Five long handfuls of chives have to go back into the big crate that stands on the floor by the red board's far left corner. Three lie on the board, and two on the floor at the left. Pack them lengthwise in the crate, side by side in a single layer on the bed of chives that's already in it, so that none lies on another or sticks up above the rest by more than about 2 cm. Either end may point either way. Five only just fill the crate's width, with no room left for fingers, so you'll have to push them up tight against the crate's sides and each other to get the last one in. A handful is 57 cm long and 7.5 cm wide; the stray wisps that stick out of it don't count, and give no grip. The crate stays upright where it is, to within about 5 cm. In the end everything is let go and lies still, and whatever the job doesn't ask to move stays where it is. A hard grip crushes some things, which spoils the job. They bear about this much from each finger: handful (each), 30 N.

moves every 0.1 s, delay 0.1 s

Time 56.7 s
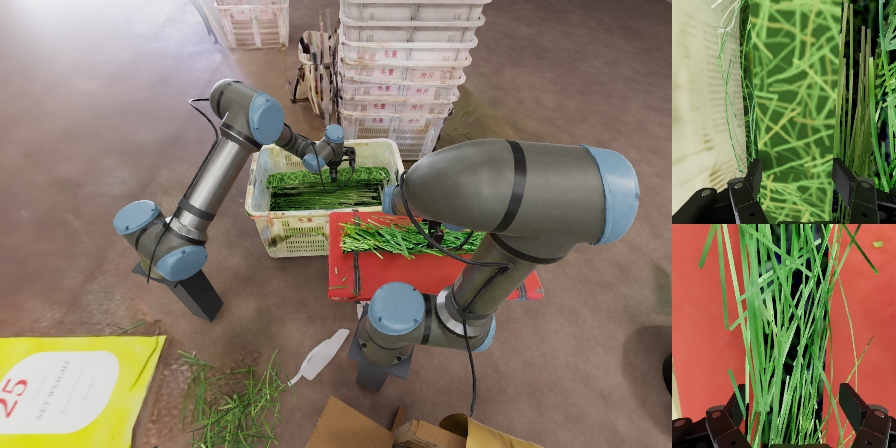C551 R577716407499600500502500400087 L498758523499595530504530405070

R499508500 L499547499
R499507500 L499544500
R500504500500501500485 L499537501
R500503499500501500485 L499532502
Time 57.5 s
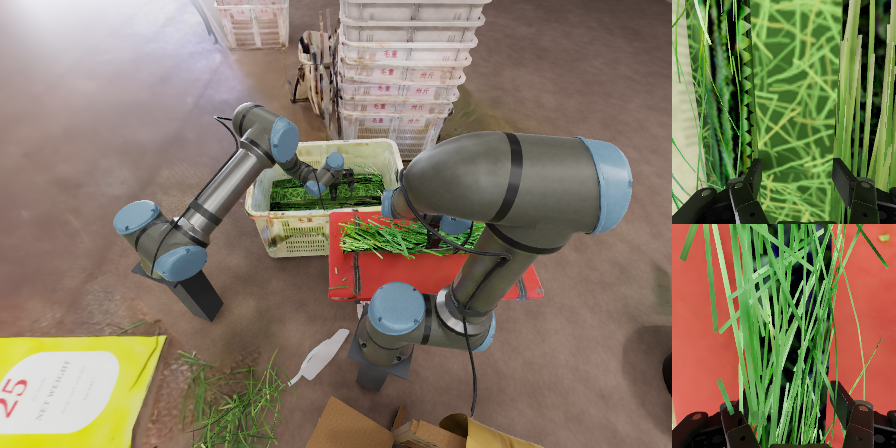C551 R577719407499600500501500400073 L498784524498594534504534406070

L499504506
L499502503
hold
hold
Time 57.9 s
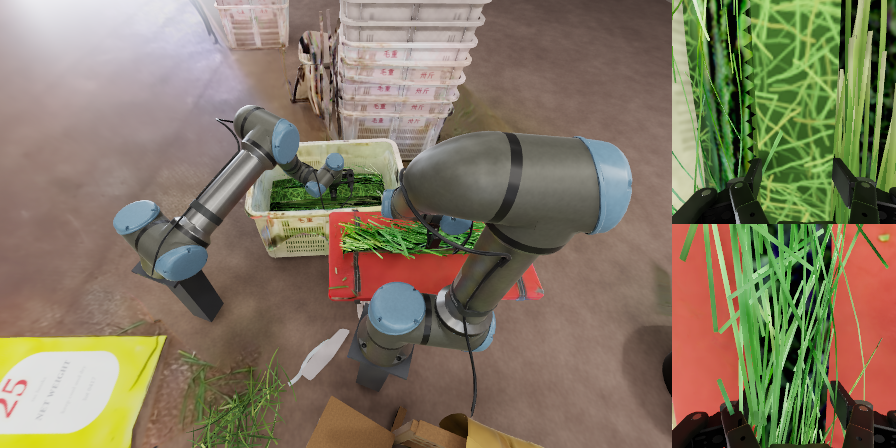C551 R577719407499600500501500400073 L498786526498594534504534406070

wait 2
R500495500 L499500500500500500518
R500490500 L499500500500500500518
R500476500 L499500500500500500517
R500467502 L500499499
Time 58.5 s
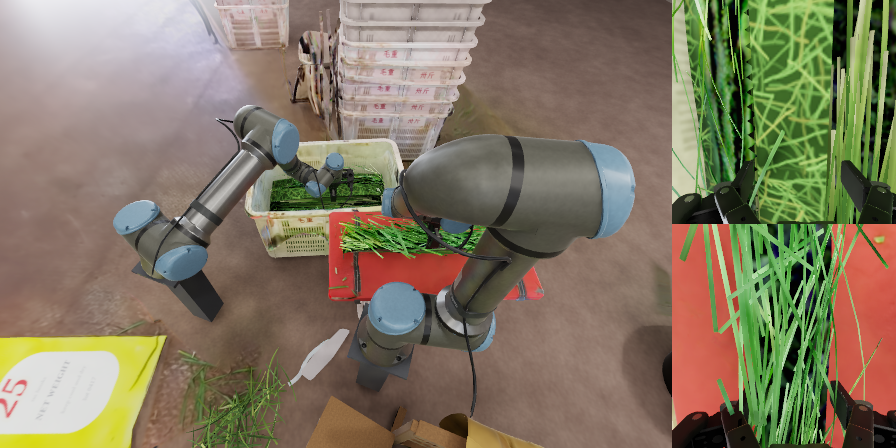C551 R577717406499600500501500400073 L498786526498594534504534406086

R500468502 L500495499
R500477502 L500490499
R500489501 L500483500
R500494502 L501478501
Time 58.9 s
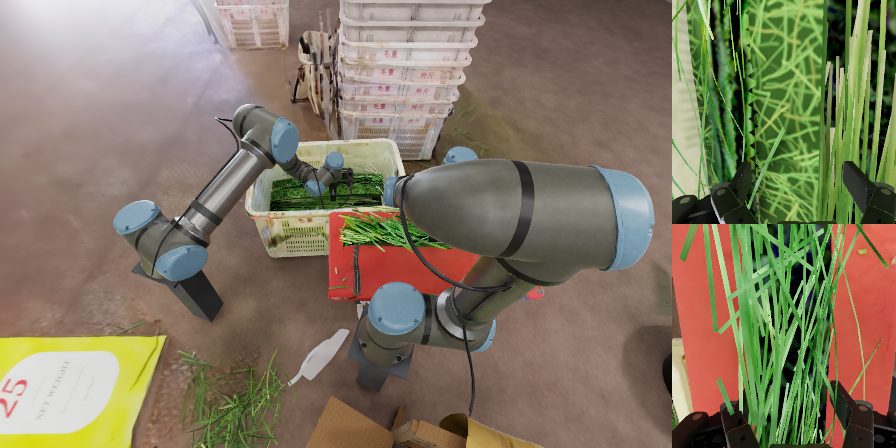C551 R577708406499600500501500400073 L497784526498594533504533406087

L501472501
L501469501
L501460500
L501452500499500500500
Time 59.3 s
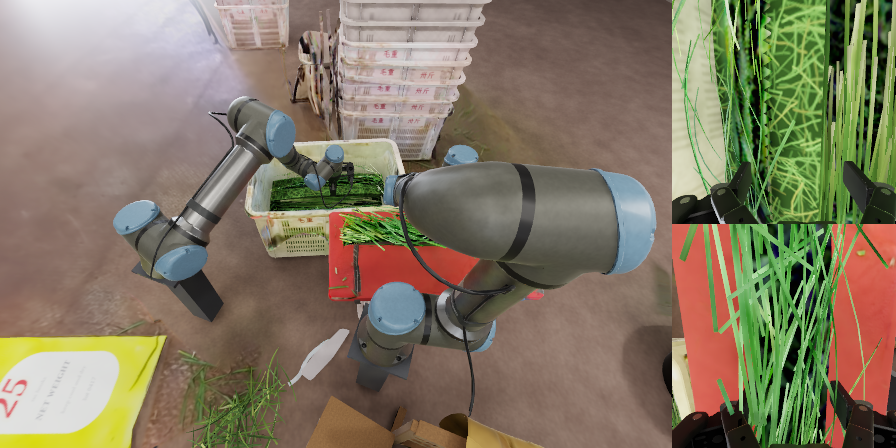C551 R577707406499600500501500400073 L498775526498594533504533406087

L502441498496500500500
L502436496493500499500
L501431494490500499500
L501428493489500499500
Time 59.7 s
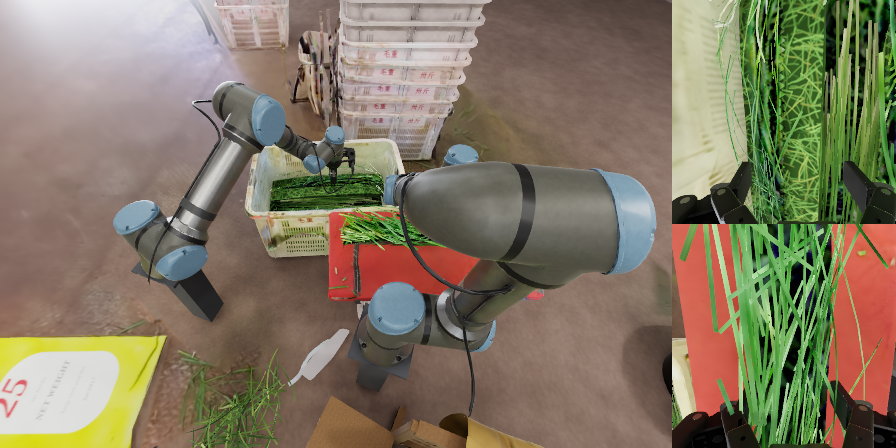C551 R577707406499600500501500400073 L498754524498596527504528404087

L502426494488500500500
L502426494488500499500
L502429494489500499500
L502432494490501499500
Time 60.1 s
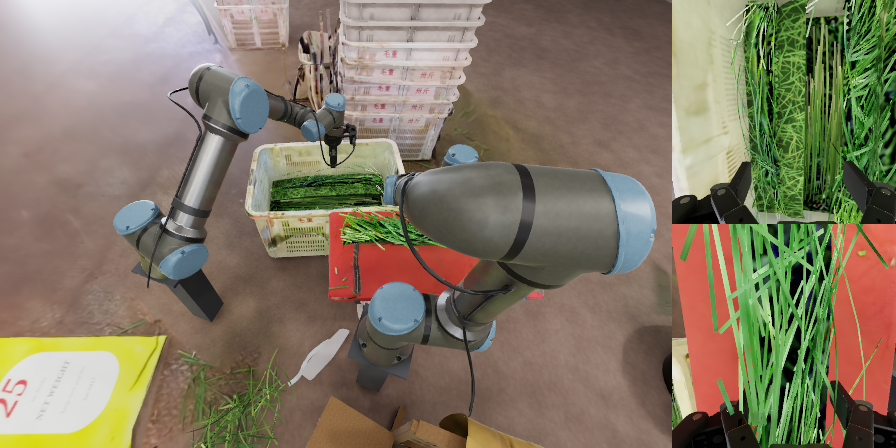C551 R577707406499600500501500400073 L498729522498599512504512401087

L502443496491501499500
L501452497492500499500
L501468498495500499500
L501477499
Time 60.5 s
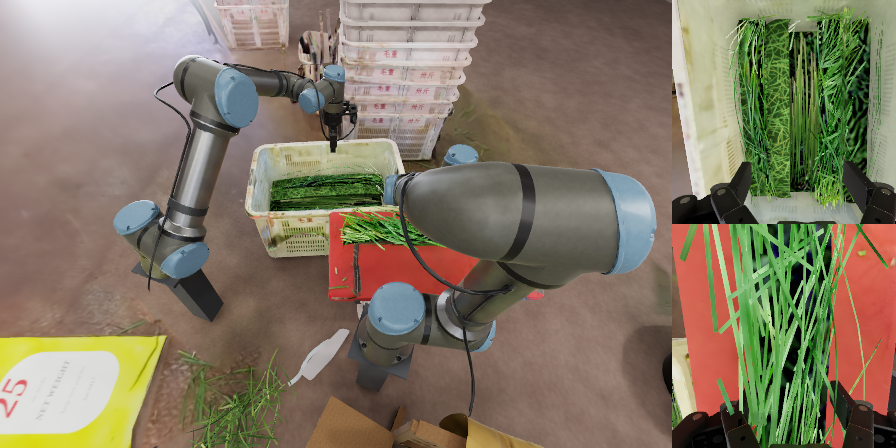C551 R577707406499600500501500400073 L498710520499600501504501400087

L501489500
L500493501
L501497501
L501497501
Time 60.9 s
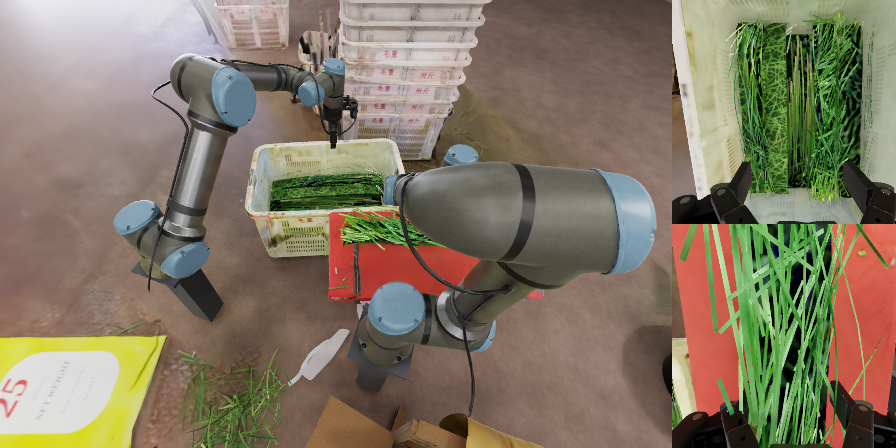C551 R577707406499600500501500400073 L498706519499600499503499400087

L501498500
L501498500
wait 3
R497501504 L495499500
R494501508 L490498499
R484501519 L476496497
